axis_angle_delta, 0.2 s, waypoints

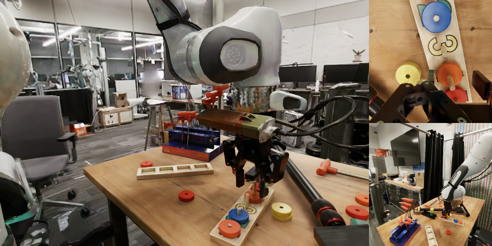R 454 -60 39, 1 0 -100, 1 100 0, 50. Camera 65 -308 277, 63 75 -21, 76 -65 -2

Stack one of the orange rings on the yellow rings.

position: 0.4 -0.2 -1.1; rotation: 0.33 -0.30 0.89 0.4; gripper: 4.9
